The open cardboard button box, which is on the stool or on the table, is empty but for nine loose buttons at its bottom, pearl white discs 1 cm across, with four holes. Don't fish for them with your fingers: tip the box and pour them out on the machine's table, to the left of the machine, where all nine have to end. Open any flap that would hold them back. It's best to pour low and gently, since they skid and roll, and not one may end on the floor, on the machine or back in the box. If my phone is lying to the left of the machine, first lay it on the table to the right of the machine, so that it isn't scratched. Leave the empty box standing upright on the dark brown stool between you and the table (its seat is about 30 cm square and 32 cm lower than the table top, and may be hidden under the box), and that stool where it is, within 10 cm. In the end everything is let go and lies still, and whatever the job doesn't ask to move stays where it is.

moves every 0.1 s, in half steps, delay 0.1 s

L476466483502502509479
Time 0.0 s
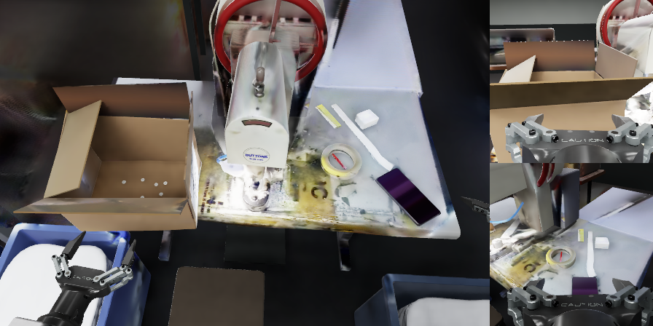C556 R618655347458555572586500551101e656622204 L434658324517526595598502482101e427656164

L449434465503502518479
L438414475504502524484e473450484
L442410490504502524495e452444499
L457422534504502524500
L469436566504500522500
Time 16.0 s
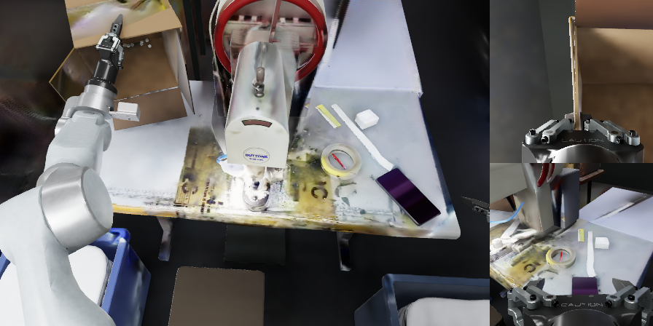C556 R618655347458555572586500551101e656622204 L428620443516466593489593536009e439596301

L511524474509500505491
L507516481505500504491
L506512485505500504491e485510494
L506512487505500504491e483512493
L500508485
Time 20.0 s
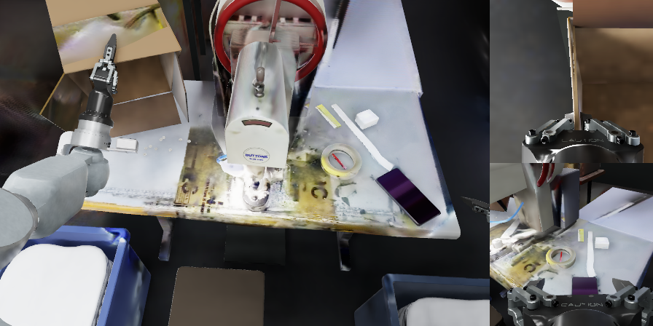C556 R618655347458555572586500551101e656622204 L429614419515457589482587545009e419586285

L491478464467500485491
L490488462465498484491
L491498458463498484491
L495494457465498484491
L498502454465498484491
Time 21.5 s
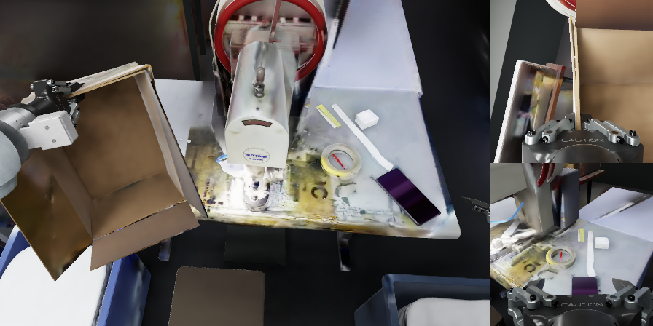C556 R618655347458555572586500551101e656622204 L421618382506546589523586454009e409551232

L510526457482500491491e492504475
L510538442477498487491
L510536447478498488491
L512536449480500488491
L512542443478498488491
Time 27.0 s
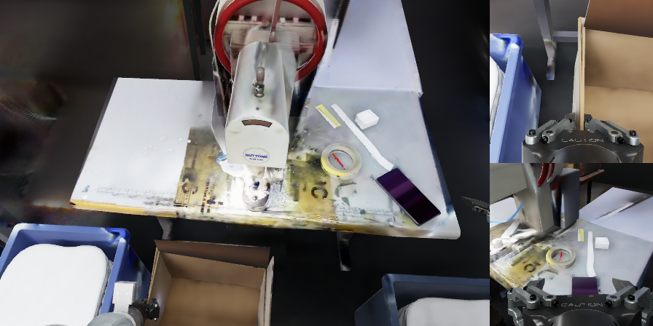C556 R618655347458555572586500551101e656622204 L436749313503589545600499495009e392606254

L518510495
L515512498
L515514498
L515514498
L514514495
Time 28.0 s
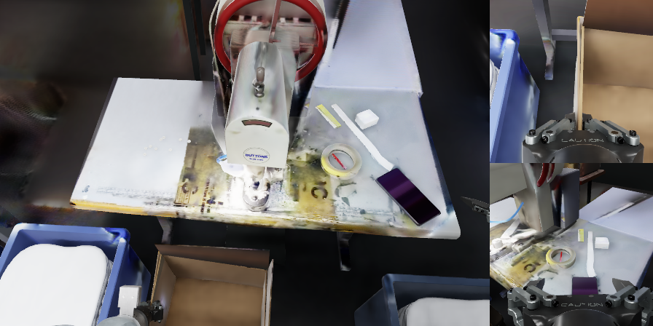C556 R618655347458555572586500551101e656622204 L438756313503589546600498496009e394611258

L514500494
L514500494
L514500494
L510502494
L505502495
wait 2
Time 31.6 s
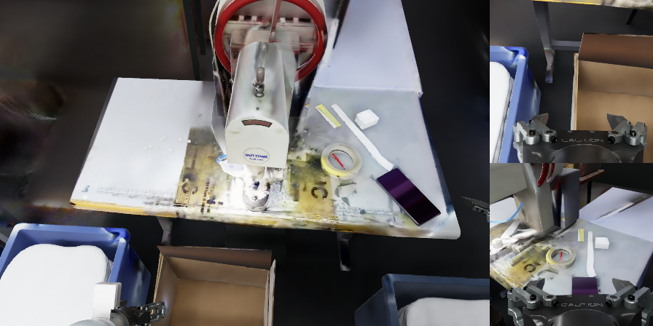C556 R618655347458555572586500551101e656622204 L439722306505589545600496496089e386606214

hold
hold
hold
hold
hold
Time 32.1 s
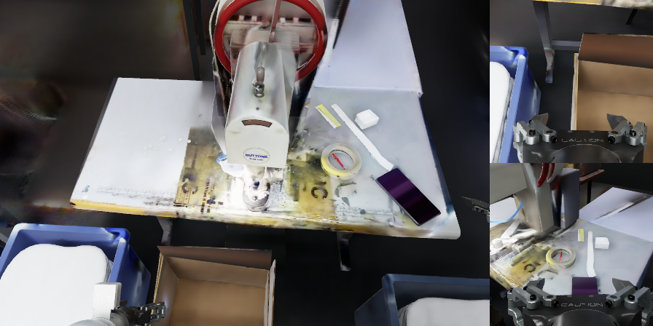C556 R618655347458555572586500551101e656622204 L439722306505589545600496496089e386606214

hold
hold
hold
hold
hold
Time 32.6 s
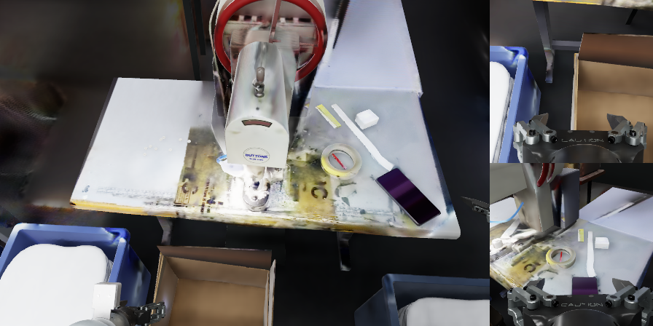C556 R618655347458555572586500551101e656622204 L439722306505589545600496496089e386606214

done
